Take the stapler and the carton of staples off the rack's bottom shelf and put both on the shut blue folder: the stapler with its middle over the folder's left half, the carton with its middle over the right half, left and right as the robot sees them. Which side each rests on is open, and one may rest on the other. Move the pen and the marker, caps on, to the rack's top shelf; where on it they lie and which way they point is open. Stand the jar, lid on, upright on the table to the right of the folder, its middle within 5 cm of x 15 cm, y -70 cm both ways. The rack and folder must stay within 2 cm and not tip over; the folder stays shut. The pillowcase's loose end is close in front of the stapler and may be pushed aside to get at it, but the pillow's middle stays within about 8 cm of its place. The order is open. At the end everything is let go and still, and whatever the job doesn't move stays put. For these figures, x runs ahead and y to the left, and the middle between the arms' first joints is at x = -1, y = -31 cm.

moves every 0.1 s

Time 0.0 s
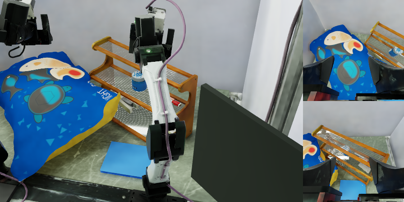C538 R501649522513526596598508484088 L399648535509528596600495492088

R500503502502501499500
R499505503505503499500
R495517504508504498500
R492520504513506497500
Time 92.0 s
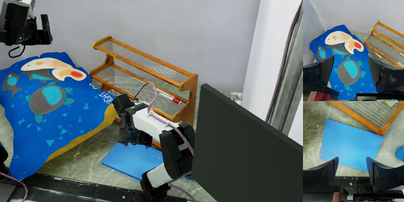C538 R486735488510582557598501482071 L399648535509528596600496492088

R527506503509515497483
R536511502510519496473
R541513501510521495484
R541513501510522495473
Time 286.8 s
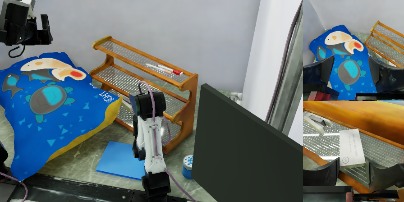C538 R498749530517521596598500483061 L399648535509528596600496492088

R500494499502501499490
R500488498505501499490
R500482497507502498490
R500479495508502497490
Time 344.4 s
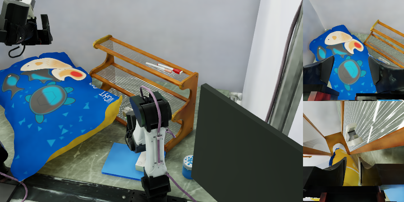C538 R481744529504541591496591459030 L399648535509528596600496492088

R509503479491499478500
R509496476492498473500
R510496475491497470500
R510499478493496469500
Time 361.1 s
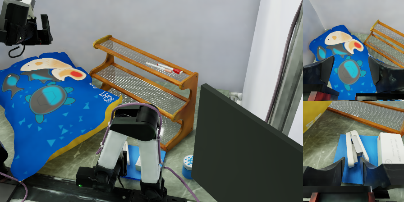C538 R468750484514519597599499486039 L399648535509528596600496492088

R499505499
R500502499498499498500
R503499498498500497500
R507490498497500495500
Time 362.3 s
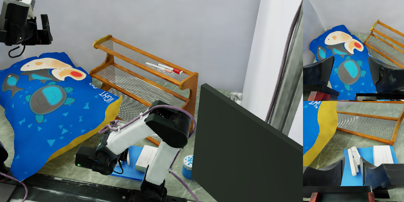C538 R471729487520519596596517477039 L399648535509528596600496492088

R505498513500508525500
R506502512499508524500
R506504512499508525500
R505503513499507525500
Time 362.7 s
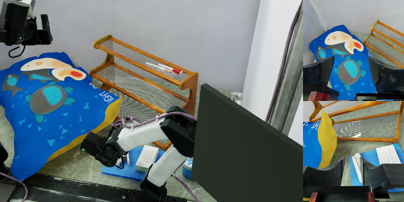C538 R474724492526519595585541468039 L399648535509528596600496492088

R506504513499507526500
R503502515501506527500
R500501518503505528500
R497501521506504527500
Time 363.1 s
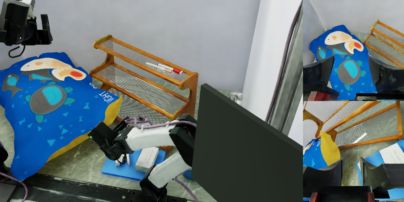C538 R479721497532520593568563463039 L399648535509528596600496492088

R496500525508503527500
R494498527511502526500
R494497528512502526500
R493496528514501527500
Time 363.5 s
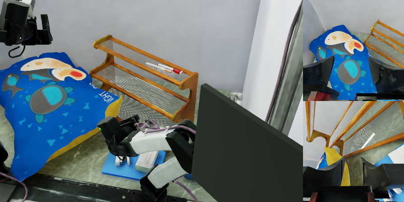C538 R483719504538517591547581466039 L399648535509528596600496492088

R493495529514501527500
R494496529515501527500
R495494529516501528500
R495493529517501529500
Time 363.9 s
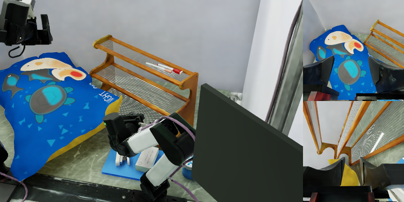C538 R486719511544514589527592472039 L399648535509528596600496492088

R496493528518501530500
R497493529517500526500
R497492530516499522500
R496491531515498517500
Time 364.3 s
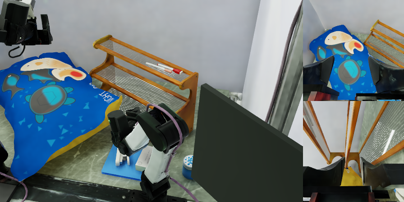C538 R490720518550511586508598482039 L399648535509528596600496492088

R495488532514497514500
R494486533513496511500
R494485534513496509500
R494488531511495507500
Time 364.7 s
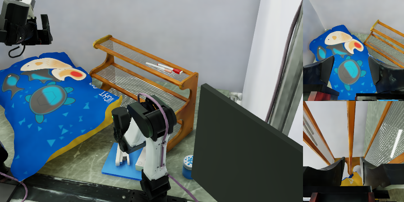C538 R494720526555509583500599490039 L399648535509528596600496492088

R493492528508493504500
R491491521506492503500
R491490520504491501500
R491492519503491500500
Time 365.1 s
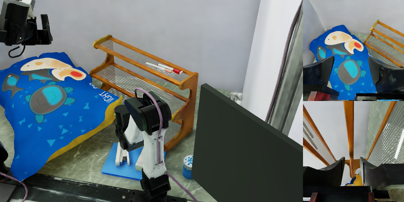C538 R495720530555507583498600493039 L399648535509528596600496492088

R491494517502491499500
R491497516502491499500
R491496516502491500500
R492495517503491500500
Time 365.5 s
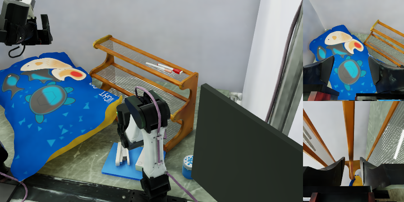C538 R497720532555507583499600492039 L399648535509528596600496492088

R493495516502493501500
R494496514502494501500
R492496511502494501500
R491498509501493500500
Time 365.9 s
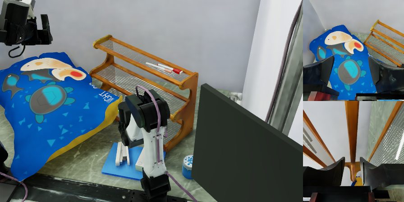C538 R498719534556506582498600494039 L399648535509528596600496492088

R490500508501493500500
R490500508501493500500
R490500508501493500500
R490498508501493500500
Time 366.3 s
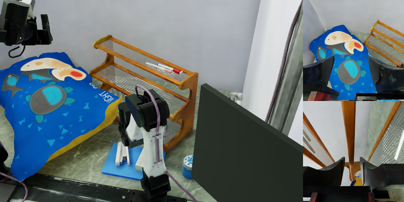C538 R498720534556507583499600493039 L399648535509528596600496492088

R491497508502493500500
R492495506502494501500
R494496504502496501500
R495497502
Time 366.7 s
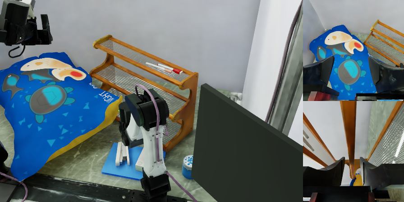C538 R496720536552506585498600494039 L399648535509528596600496492088

R498498501
hold
hold
hold
hold
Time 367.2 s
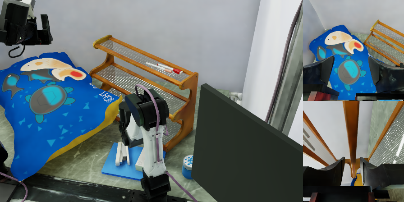C538 R495719536551506586498600495039 L399648535509528596600496492088

R500501499499500500461
R500501499499500500461
R500501499499500500474
R500500499499500499490
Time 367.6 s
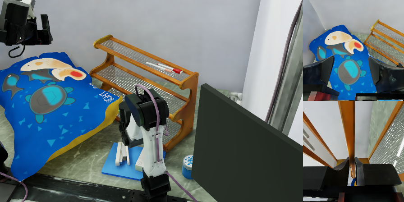C538 R495719536551506586497600495011 L399648535509528596600496492088

R500500499499500499490
R500500499499500499490
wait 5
R501500499
R502500499
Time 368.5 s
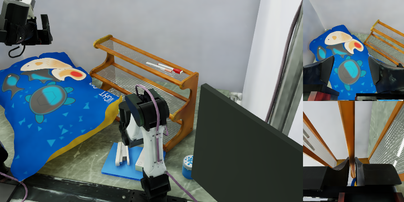C538 R495719536551506586497600495012 L399648535509528596600496492088

R503500498
R503500497
R503500497500499499490
R504500496
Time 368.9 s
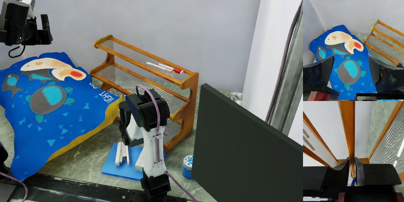C538 R496719536551507586497600494012 L399648535509528596600496492088

R505500496
R505500495
R505500495
R505500495
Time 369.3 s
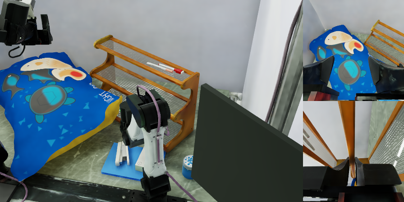C538 R496719536550507586497600494012 L399648535509528596600496492088

R505501496
R504501496
R504501497
R504501497
R504501497
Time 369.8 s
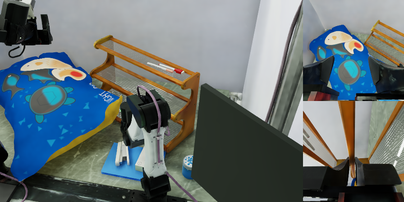C538 R496719535550506586497600494011 L399648535509528596600496492088

R505501496
R505502497500501499490
R504502498
R503502499
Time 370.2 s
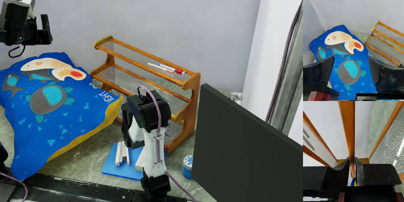C538 R497719535549506587497600495011 L399648535509528596600496492088

R503502499
R503502499
R503502499
R503502499
R503501500
R502501500
R502501500
R502501500
R502501500
R502501500
R502501500
R502501500
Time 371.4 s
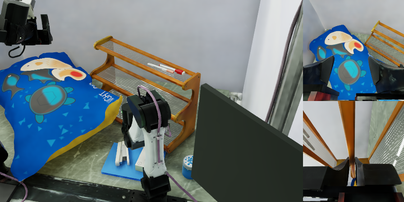C538 R497719534549506587498600495011 L399648535509528596600496492088

R502501500
R502501500
R502501500
R502501500
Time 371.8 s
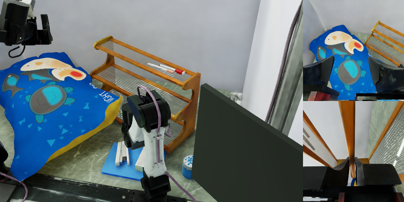C538 R497719534550506587498600495011 L399648535509528596600496492088

R502501500
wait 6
R501501499
R501501499
R502501498
R502501496
R502501495
R502501493499502500490
R501501492
R501501491
R501501490
R501501489
R500502490
R500502491
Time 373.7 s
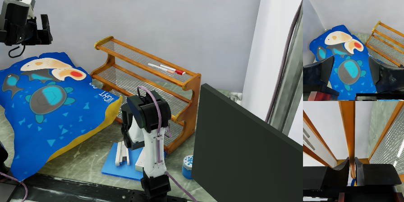C538 R497719534551506586498600495011 L399648535509528596600496492088

R499501492
R500502492
R499501493
R498501495499500500490
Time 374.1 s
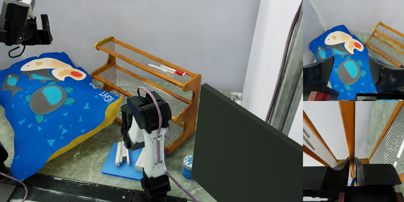C538 R498719532551506586498600495011 L399648535509528596600496492088

R497501497
R497502499
R497502499
R497501499
R497502499
R497502499
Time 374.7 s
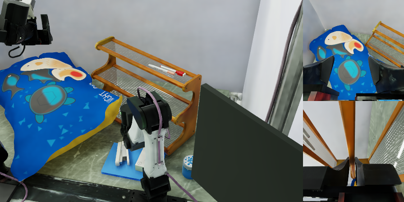C538 R498719532552506585498600495011 L399648535509528596600496492088

R497502499
R498501500
R498501500
hold
R498502500
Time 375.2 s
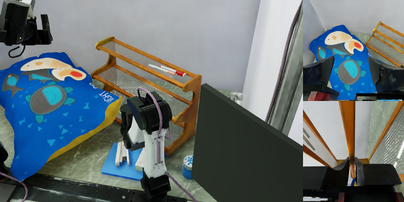C538 R498719532552506585497600495011 L399648535509528596600496492088

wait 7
R498502500
R497501501
R496501501
R496502501500500499490
R495502501
R495502502
R495501502
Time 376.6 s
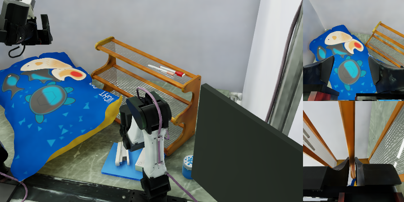C538 R497719531553506585497600495011 L399648535509528596600496492088

R496501503
R496501503
R496501503
R495501503
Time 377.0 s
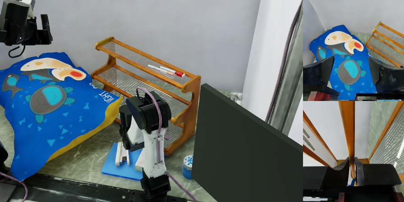C538 R497719531553505585498600495011 L399648535509528596600496492088

R494500504500498500490
R495500504
R495500504
R495500504
R495500504
R495500504
R495500504
R495500504
R495500504
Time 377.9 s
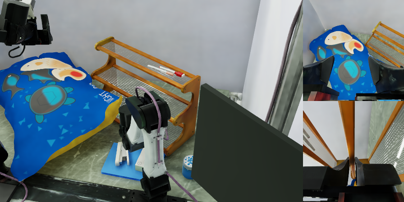C538 R497719531553505585498600495011 L399648535509528596600496492088

R495500504
R496499503
R497499502
R497499501
R497498501
R498498501500498500514
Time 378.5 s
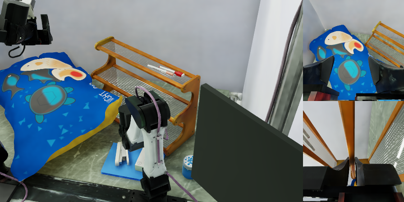C538 R497719532553505584498600495012 L399648535509528596600496492088

R498498500
R499498499500498500517
R503495497503499503506
R504494497504500504517
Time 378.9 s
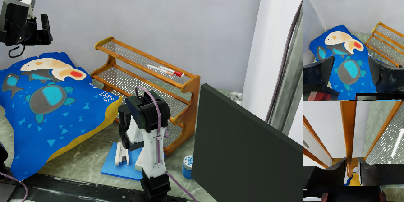C538 R495722533550508586503599490030 L399648535509528596600496492088

R505493496505501505514
R505491495506502505510
R507488494508503506500
R508487491509505507500
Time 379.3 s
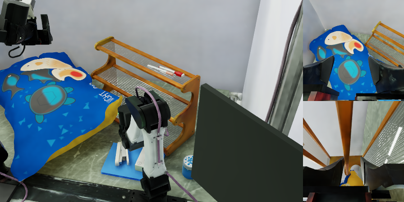C538 R494723533548509587504599487042 L399648535509528596600496492088

R507487487509506507500
R505488480508507506500
R504489474507508506500
R502493467504506506500
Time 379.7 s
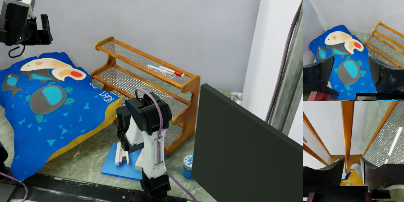C538 R492722529548509587504599488042 L399648535509528596600496492088

R504497464502504505500
R508500471501505505500
R510503474500504504500
R509504477499504504500
